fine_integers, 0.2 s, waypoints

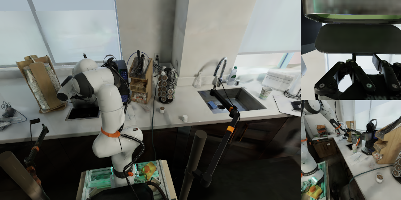R 695 353 300, 99 -2 -13, 2 100 1, 44. Camera -516 -86 915, 79 -12 -59, -15 -99 0
69455,35317,30022,236,17025,-100,4386

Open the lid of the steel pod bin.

70594,35329,30636,148,17920,-93,3314
